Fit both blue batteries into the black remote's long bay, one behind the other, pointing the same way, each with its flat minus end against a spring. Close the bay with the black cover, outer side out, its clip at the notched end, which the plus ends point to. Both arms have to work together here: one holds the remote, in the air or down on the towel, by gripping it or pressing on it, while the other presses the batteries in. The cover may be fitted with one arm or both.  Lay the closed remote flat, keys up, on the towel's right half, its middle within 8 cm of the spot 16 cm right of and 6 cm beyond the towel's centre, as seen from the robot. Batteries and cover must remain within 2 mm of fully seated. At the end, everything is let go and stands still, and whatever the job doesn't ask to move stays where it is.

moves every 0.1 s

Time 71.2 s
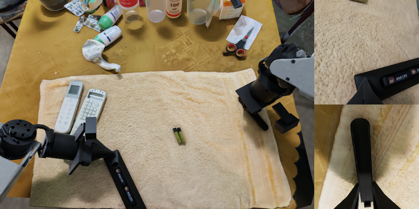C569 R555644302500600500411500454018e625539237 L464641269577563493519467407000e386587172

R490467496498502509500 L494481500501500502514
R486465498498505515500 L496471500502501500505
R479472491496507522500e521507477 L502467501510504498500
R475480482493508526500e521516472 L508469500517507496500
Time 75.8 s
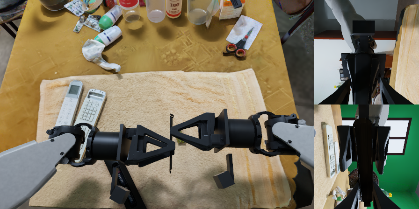C569 R499606275400500504500400501017e632561212 L502607267600500495500600499038e376573195

L498497504501499500495
L499498502500500500495
L500501499500500500495
L501500499500500500495
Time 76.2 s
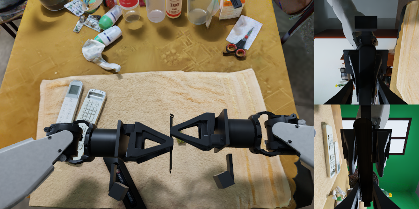C569 R499606275400500504500400501017e632561212 L501606269600500496500600500031e376573195

L501501499500500500495
L500501499500500500495
L500501500500500500495
L500500500500500500495
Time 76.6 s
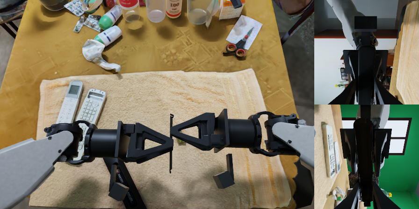C569 R499606275400500504500400501017e632561212 L501606269600500496500600500024e376573195

L500499500500500500495
L500500500500500500495
L500500500500500500495
hold
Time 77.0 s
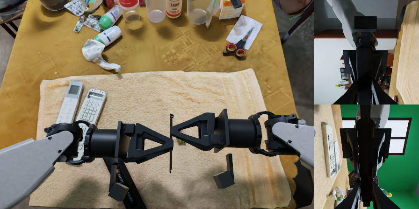C569 R499606275400500504500400501017e632561212 L501606268600500496500600500018e376573195

hold
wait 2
L500500500500500500495
L500500500500500500495
L500500500500500500495
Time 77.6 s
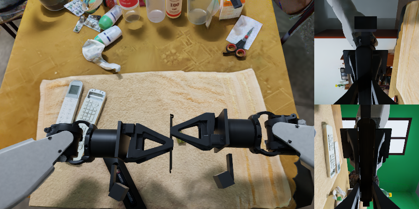C569 R500606275400500504500400501017e632561212 L501606268600500496500600500017e376573195

L500500500500500500508
hold
hold
hold
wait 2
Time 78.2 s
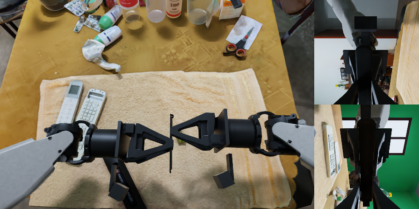C569 R500606275400500504500400501017e632561212 L501606268600500496500600500017e376573195

R500500500500500500517
R500500500500500500517
R500500500500500500512
hold
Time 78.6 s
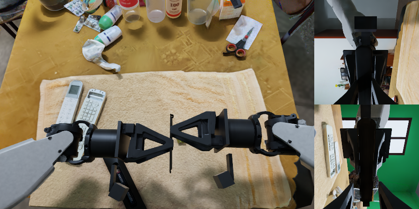C569 R500606275400500504500400501033e632561212 L501606268600500496500600500017e375573195

hold
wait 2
R510499500500500500506 L490502499499500503500
R519497500500500500506 L479503497498499505500
R525493500500500500521 L474508493496496514500
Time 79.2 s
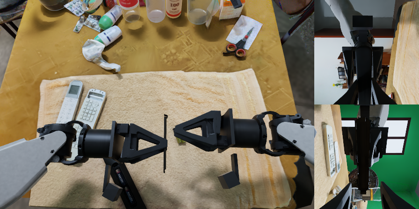C569 R503605275400500504500400501041e634560211 L497607268600506498493600498017e372569194

R527490501501501499518 L476513488494494522500e469463493
R524485500501500500532 L479513483493493526500e470460494
R521483499500500500523 L479512484493493528500
R513489499500500500514 L480508488493493528500
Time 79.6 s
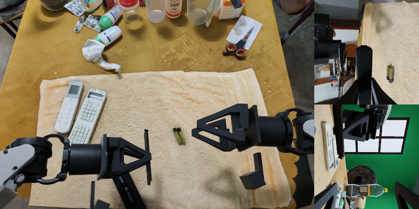C569 R511601275400500504500400501075e639555207 L489614263592539504462591487017e363557192

R506495499 L482509485492493528500
L484511483492493528500
L485512483492493527500
L485511484493493527500
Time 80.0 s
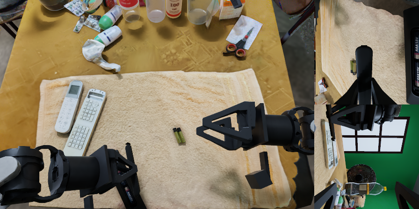C569 R513599276400500505500400500077e640554206 L479622257562578507426561471017e359552193

L485511485493492528500
L487510485492492528500
L491510485492493526500
L494510487493494524500e521528515
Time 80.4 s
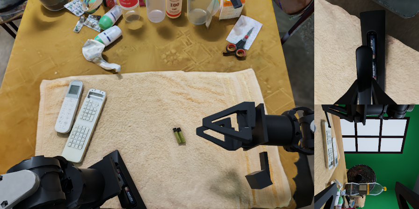C569 R513599276400500505500400500077e640554206 L470627251523597503412522457017e363556197

L494512488494494524500e524530515
L501515491495495516500
L506518494496498510500
L505517502499499505500
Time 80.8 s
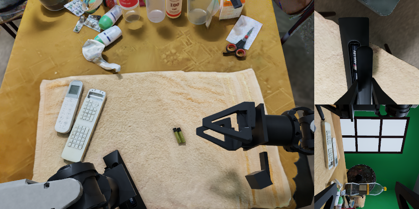C569 R513599276400500505500400500077e640554206 L469633247501600498412500452017e371565201

L505514506
L506507503
L503503501
L502500500
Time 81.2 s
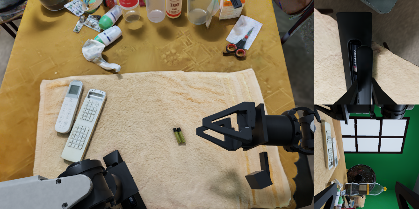C569 R513599276400500505500400500077e640554206 L469636248500600498413499452017e373567202

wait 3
L504502502
L507504503500499499500
L508505503
L505506502
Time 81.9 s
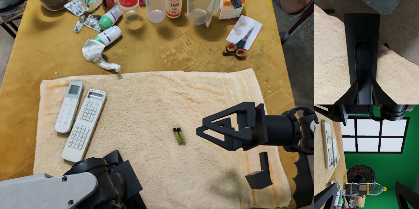C569 R513599276400500505500400500077e640554206 L472637249501600498413500451017e374568202

L502504501
L501502500
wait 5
L500502501
L500503501
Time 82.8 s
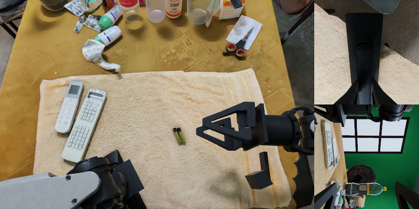C569 R513599275400500505500400500077e640554206 L472638249501600498413500451017e375569203

L501503501
L501503500
L501504500
L501504500
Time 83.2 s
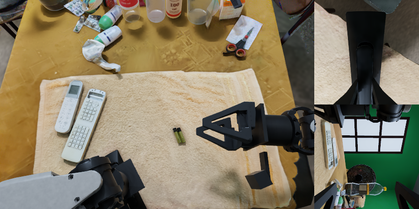C569 R513599275400500505500400500077e640554206 L472639250501600499413500451017e375569203

L500503500
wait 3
L500500498
L499500497
L499500498
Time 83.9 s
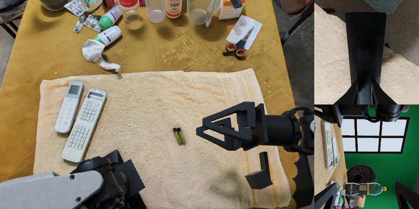C569 R513599275400500505500400500077e640554206 L472640249501600498413500450017e375569203

hold
hold
hold
L500500500500500500514
L500500500499500500512
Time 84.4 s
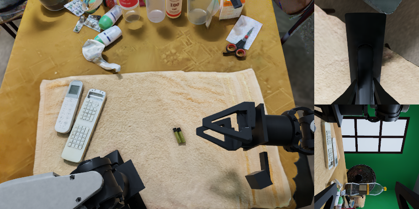C569 R513599275400500505500400500077e640554206 L472640249501600498413500450021e375569202

L500500500499500500508
hold
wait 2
L499494500501501501500
L499489501
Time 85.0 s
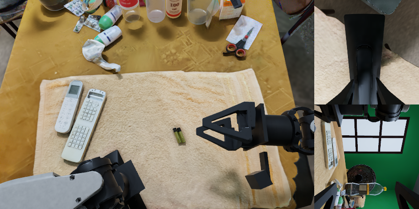C569 R513599275400500505500400500077e640554206 L472640249501600498413500451028e375569202

L497489503
L494491507
L493495506501500501495
L496497503501500501495
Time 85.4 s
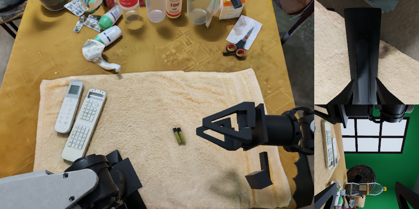C569 R513599275400500505500400500077e640554206 L471637250500600499413500452025e374568203

L499499501500500500495
L499499500500500500495
L499500500500500500495
L499500501500500500495
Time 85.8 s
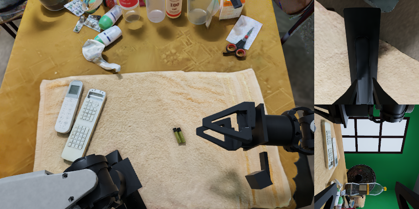C569 R513599275400500505500400500077e640554206 L471637250500600499412500452018e374568203

L500500500500500500495
L499500501500500500495
L499500501500500500495
L499500500500500500495
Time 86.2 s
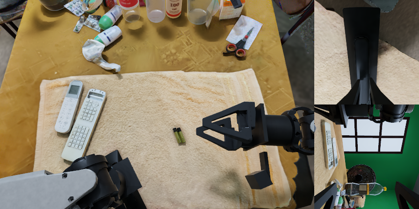C569 R513599275400500505500400500077e640554206 L471637250500600499412500452011e374568203

L500499500500500500495
L500500501500500500495
L500500501500500500495
hold
